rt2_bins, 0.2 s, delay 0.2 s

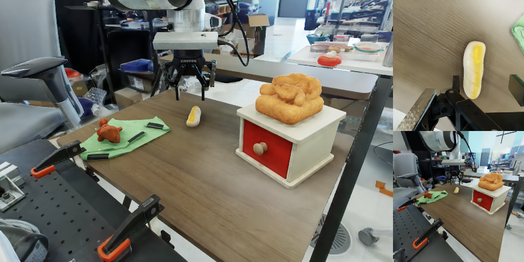R 644 87 73, -2 1 -100, -62 78 2, 66. Camera 233 -353 325, 60 62 -51, 69 -72 -5

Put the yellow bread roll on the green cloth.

0 128 128 128 128 128 128 64
